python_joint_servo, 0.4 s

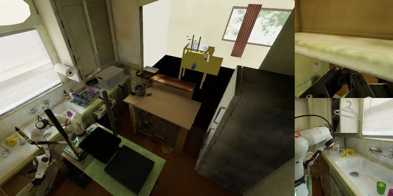R joints 32 75 50 -109 -141 144 -4, 22 656 17, 8 61 -79, 4 -80 -61, 29. Camera -1320 489 1755, 39 -66 -64, -86 -51 0
arm.servo_j([0.565, 1.304, 0.868, -1.910, -2.468, 2.507, -0.075])
arm.gripper.move(0.029)

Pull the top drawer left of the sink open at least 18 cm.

arm.servo_j([0.549, 1.326, 0.881, -1.918, -2.499, 2.504, -0.060])
arm.gripper.move(0.000)
